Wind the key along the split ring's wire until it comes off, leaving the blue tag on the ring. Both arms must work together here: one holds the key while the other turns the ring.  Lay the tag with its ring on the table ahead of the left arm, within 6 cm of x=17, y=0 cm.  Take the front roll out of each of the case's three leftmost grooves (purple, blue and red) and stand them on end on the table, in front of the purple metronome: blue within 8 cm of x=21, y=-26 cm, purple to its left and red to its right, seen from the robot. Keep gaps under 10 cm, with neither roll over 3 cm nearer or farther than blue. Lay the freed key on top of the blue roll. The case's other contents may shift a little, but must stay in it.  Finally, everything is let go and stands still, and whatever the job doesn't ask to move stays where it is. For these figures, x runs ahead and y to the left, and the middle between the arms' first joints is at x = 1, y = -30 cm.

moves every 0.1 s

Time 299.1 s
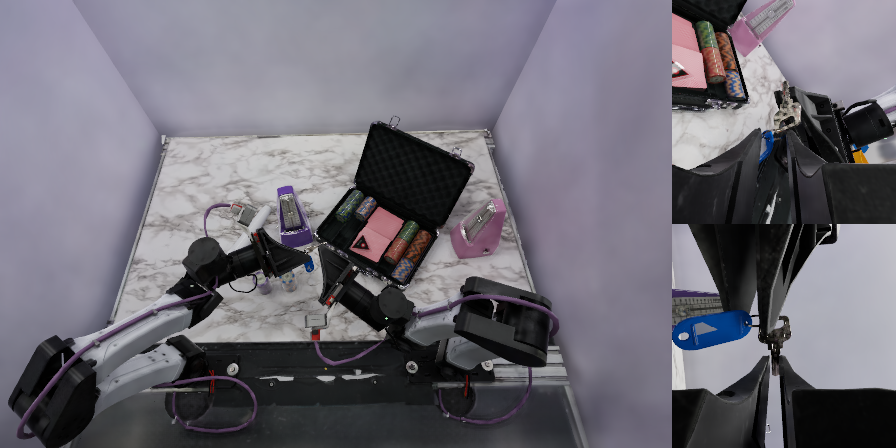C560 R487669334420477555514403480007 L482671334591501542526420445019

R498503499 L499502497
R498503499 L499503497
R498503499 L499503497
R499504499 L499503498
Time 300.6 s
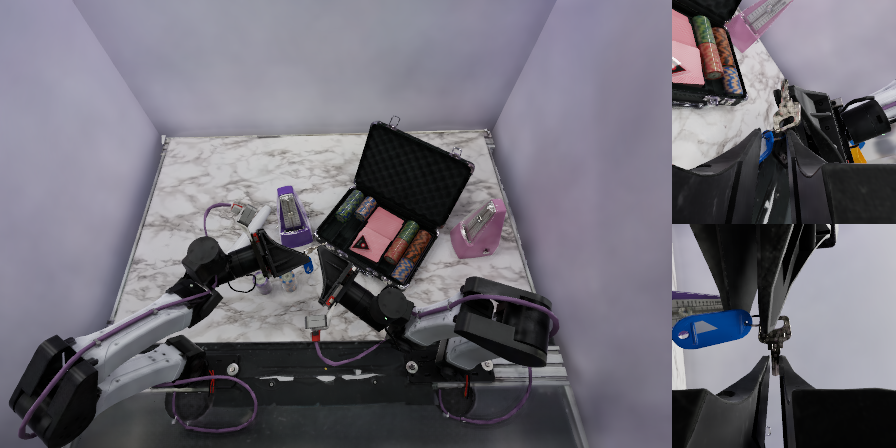C560 R487669334419478554513403480007 L482671334592501540525420445019

hold
hold
L501499500502500501533
L501499500503500501533
L501498500521499509528
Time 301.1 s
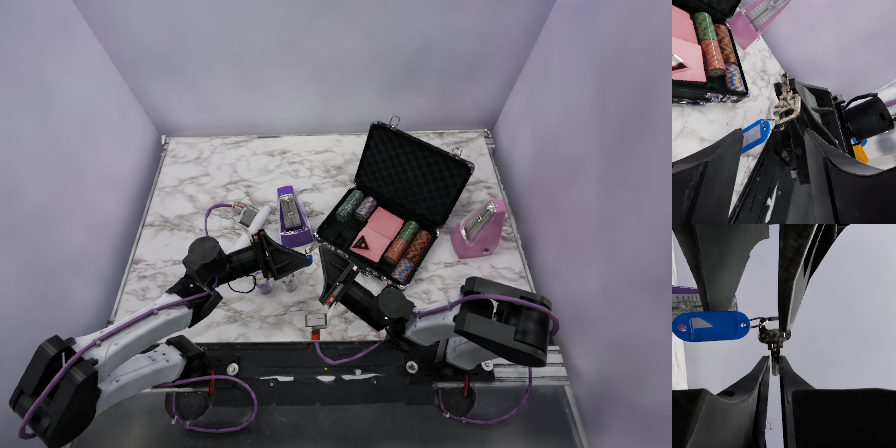C560 R487670335420478556513403480007 L482672333592503539526421444050

R497500498 L500496502539499515500
R497500497 L500494503554498521500
R497500497 L499491507562497523500
R497500497 L498491511566496524500
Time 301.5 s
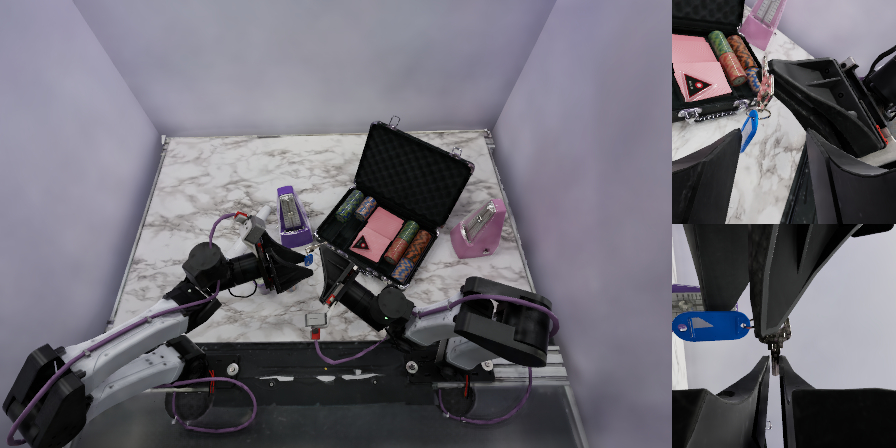C560 R488670335420478556513403480007 L483673330594504535533458416051

R497500497 L497491514567495525500
R497500498 L496491515568494525500
R498500498 L496491515569494525500
L495491515569493525500
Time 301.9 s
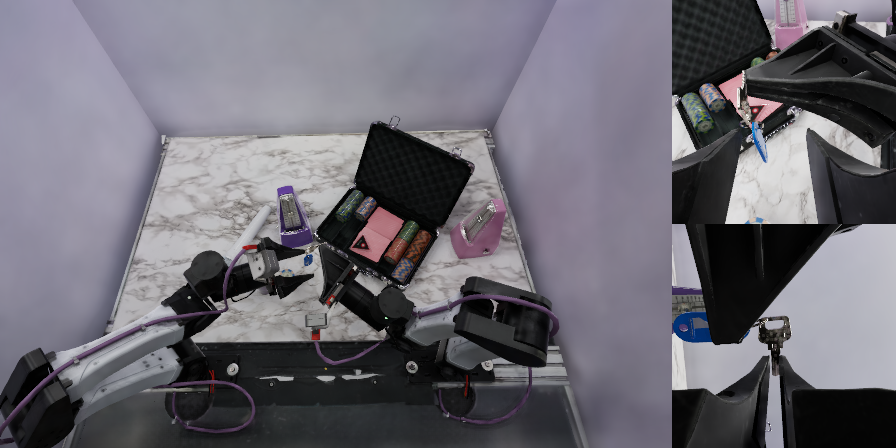C560 R487669334420478555513403480007 L484673329594505535533522408051

L494492515569493525500
L495488515559493521500
R499502500 L496484514549494516500
R499502500 L497481512536495509500
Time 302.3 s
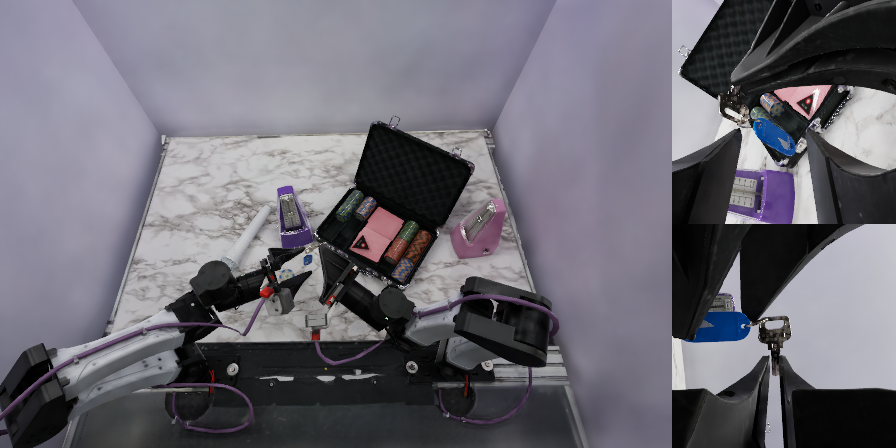C560 R487669334420477555514403479007 L483675330592508538521571433051

R499502500 L498481509527496505500
R499502501 L498483508517496501500
R500502501 L498484508511495498500
R500502501 L498484508507495497500
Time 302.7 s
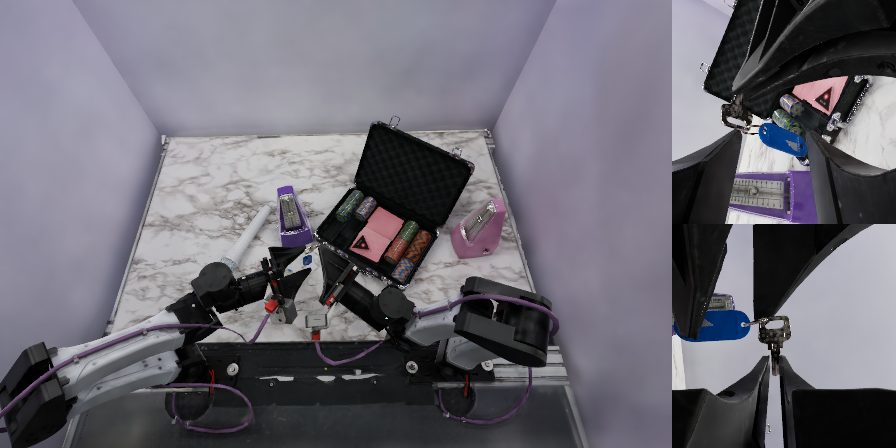C560 R487669334419477554514403480007 L484674330592508538515582444051

R500502501 L498485507505495496500
L498485507504495495500
L498485507503495495500
L498487506502496495500
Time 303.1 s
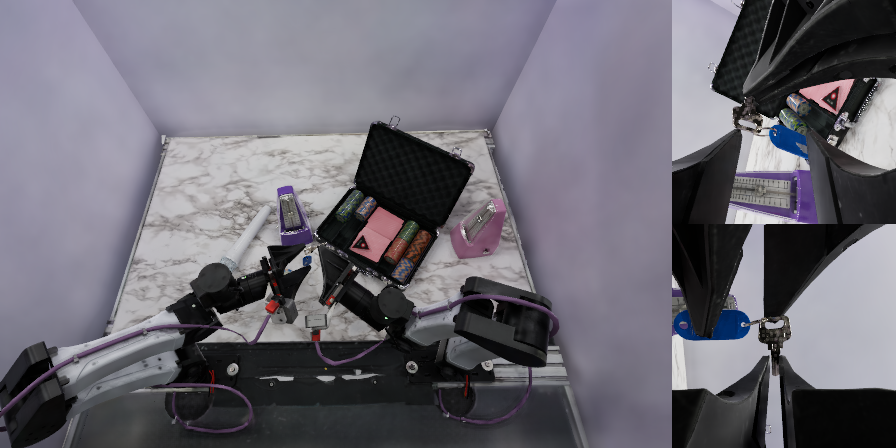C560 R487670334419478555513403480007 L483672331591506540518583447051

L498490504501497496500
L499493503
L500496501
L500498500
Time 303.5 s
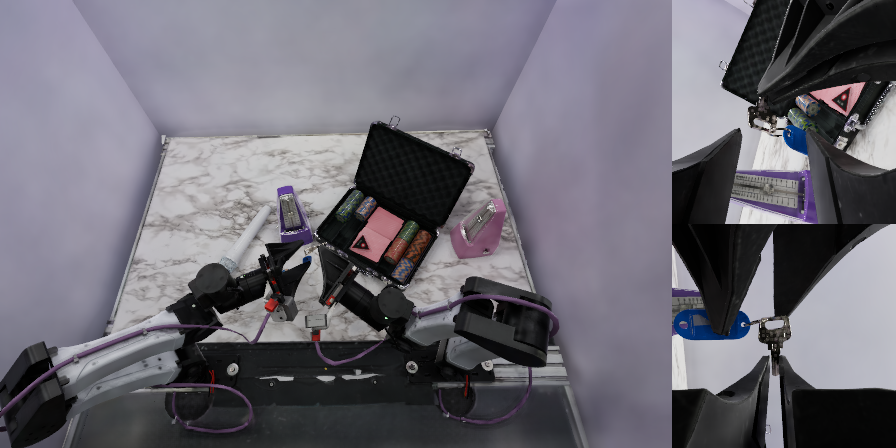C560 R487670334419478555513403480007 L483670332590503542521584449051

hold
hold
hold
L501500499500501500460
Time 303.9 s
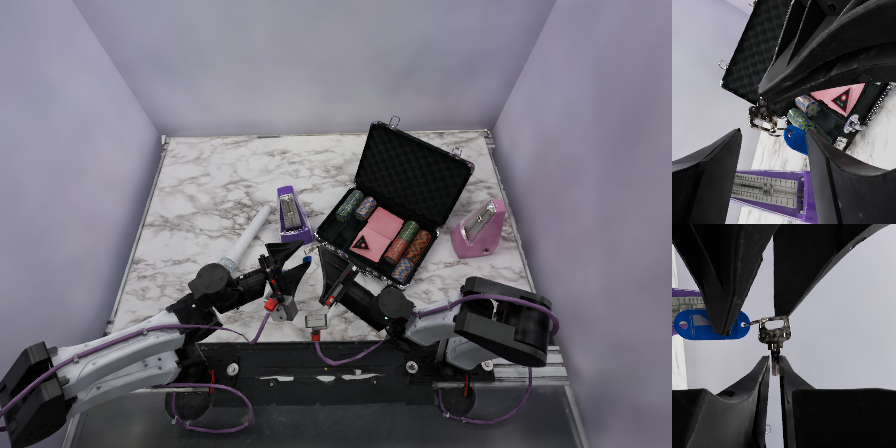C560 R487670334419478555513403480007 L483670332590503542521583448047

L501500499500501500460
L501500499500501501467
L500500500500500501490
L501500500500500501490
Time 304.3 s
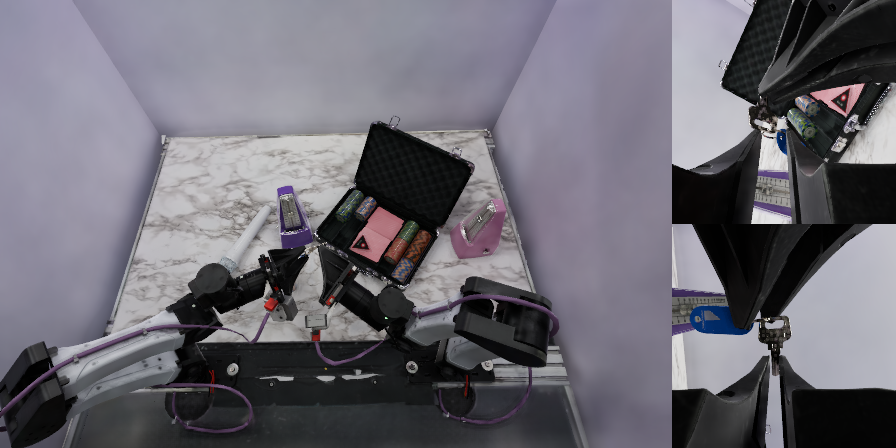C560 R487670334419478555513403480007 L483670332590503542521583448019

L500500500500500501490
L500500500492500497490
L500501500485500494490
L500501499478501491490
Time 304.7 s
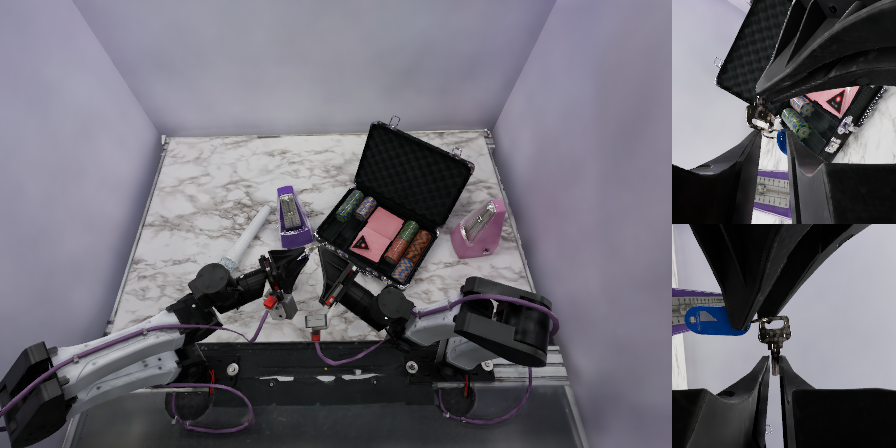C560 R487670334419478555513403480007 L483671332591503542524579443019

L500500499474501489490
L500500499472501488490
L500500499471501488490
L500500499470501488490
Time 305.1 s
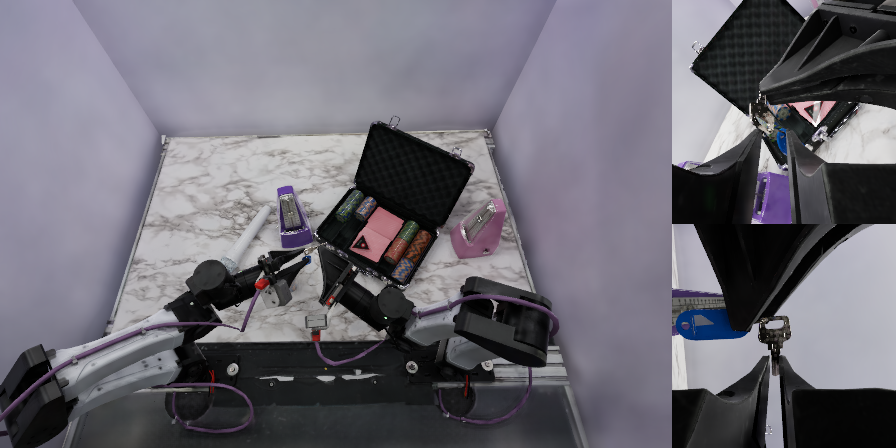C560 R487670334419478554512403480007 L483671332591503542532560427019

L500500499470501488490
L500500499470501488490
L500500499470501488490
L500500500469501488490
